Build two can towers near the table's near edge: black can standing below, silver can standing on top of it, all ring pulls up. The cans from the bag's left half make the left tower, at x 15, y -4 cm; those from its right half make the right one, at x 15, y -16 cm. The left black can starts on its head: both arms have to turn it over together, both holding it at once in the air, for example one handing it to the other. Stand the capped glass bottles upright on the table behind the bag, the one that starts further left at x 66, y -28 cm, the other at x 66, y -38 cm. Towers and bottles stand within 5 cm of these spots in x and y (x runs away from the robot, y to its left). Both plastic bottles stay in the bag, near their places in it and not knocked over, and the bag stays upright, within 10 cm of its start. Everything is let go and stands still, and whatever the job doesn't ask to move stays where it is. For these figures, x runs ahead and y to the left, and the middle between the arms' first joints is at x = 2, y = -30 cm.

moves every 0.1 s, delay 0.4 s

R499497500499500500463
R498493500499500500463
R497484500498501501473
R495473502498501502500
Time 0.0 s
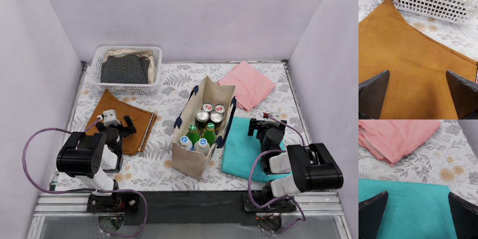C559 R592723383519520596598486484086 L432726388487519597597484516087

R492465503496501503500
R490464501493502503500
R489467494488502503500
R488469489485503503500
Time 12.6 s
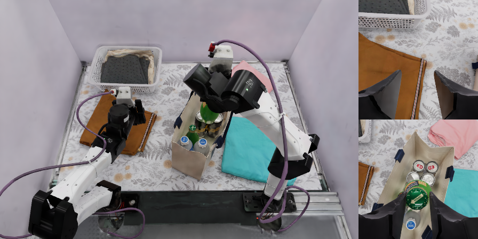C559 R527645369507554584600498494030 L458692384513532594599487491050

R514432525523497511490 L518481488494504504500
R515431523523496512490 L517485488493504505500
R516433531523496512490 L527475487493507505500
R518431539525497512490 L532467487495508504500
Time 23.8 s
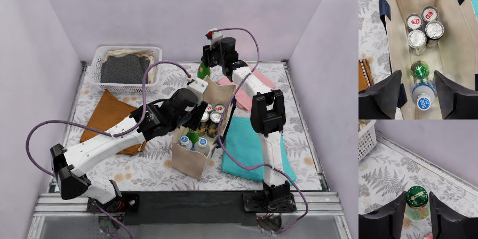C559 R528700460451535580585499552030 L512673362545558569584501445050

R506502497497501499490
R505502498497501499490
R504502499
R503502500
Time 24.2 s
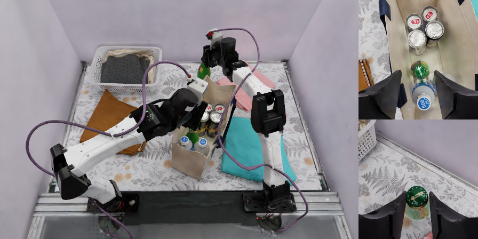C559 R528700460451535580585499552030 L512673362545558569584501445050

hold
hold
hold
R501500501500501500528 L501508501
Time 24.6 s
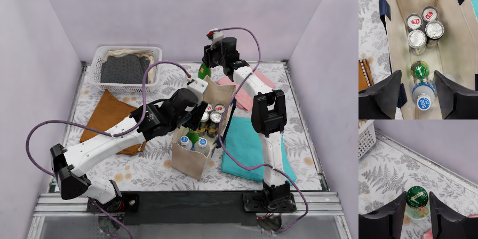C559 R529700459452537579585500552030 L512673362545558569584501445050

R501500501500501500528 L503517502
R502488498500501500527 L504528503
R497463502506499502500 L507531505
R493442500510498503500 L508527506502500496500
R492423498513497504500 L508523506503500495500
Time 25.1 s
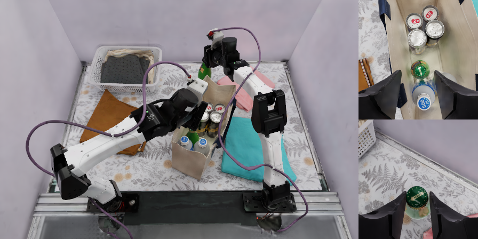C559 R530702458453540578586501551042 L511675362544559568583501445050

R491421501516497505500 L507510505503500494500
R490423504518497506500 L506501504503500495500
R488428509519497507500 L505492504503500495500
R487430508518497506500 L504495504503500495500
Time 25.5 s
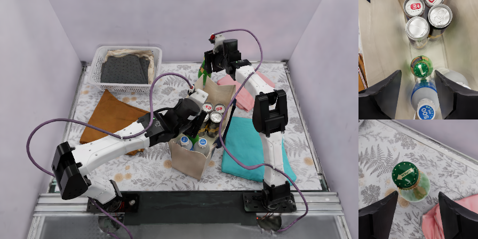C559 R534708455457551574588503548057 L511687362542562567583503445050

R493425499517499506500 L502504504503499496500
R493426500517499506500 L501504503502499497500
R491427502518498506500 L500500503502499497500
R495425496518499506500 L500501503502499497500
